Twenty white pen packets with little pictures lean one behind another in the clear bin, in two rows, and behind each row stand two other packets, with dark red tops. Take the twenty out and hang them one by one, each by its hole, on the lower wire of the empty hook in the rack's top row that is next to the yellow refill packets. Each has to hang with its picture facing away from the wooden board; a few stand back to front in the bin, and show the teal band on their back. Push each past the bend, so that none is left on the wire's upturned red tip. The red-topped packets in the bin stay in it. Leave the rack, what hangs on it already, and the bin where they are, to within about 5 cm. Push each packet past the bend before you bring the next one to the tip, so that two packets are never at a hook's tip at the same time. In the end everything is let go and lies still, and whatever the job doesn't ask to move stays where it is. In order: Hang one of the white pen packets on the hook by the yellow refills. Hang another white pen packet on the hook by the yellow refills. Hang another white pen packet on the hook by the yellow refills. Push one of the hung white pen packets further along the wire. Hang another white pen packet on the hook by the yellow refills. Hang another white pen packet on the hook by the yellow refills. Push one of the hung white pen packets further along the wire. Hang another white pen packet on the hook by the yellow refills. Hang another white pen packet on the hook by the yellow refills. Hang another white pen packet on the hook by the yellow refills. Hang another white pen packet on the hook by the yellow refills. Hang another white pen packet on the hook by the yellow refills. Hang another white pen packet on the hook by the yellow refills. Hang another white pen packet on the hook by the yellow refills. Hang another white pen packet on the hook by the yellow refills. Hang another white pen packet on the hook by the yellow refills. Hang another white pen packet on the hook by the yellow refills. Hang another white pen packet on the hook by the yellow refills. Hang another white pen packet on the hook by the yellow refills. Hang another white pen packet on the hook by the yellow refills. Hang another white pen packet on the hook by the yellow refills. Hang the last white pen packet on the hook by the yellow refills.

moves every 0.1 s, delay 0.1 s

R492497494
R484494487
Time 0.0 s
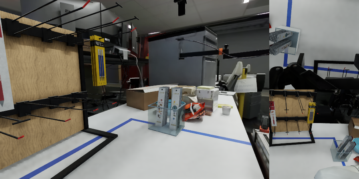C508 R534459358500600496458497409086e628402287

R473490478
R464486472501502500500
R464485474
R462485474
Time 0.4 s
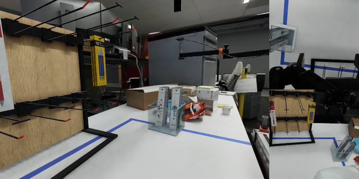C508 R527457351500600498458498409086e626401287

R461485474
R460485473
R458485472499502500500
R457485471
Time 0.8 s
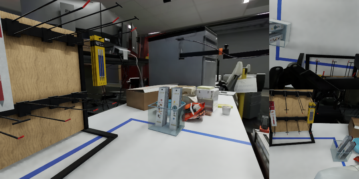C508 R516454343500600499458499409086e622399289

R458486471499503500500
R457487471
R456488471
R456489472499502500500
